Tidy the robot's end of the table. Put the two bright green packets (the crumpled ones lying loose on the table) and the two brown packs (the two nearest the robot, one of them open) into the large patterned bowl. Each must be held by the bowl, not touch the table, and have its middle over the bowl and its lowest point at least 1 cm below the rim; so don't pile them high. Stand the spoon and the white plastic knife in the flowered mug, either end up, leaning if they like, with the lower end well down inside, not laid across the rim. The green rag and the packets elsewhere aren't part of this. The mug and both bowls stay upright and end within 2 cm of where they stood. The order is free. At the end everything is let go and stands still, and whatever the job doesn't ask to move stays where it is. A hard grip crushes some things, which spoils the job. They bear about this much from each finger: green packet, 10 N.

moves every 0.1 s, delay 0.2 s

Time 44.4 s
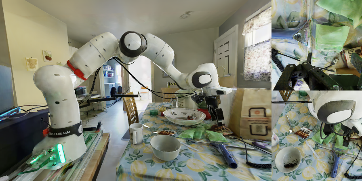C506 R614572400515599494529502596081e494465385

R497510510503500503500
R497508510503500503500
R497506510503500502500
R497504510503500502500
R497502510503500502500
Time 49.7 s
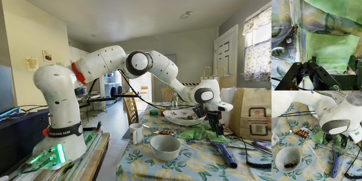C506 R617594404513599497529499596065e499483386

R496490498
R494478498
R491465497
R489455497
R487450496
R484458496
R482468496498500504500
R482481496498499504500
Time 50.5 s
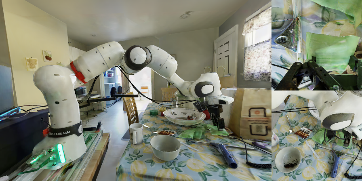C506 R619581404516599498530497595065e498478385

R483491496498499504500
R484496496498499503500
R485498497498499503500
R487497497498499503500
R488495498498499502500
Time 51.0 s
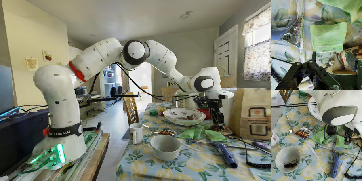C506 R618577404514599498530498595065e497473385

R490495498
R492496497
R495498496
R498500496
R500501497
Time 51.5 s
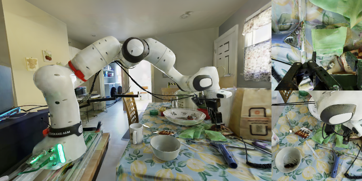C506 R615576404513599497529499596065e496470385

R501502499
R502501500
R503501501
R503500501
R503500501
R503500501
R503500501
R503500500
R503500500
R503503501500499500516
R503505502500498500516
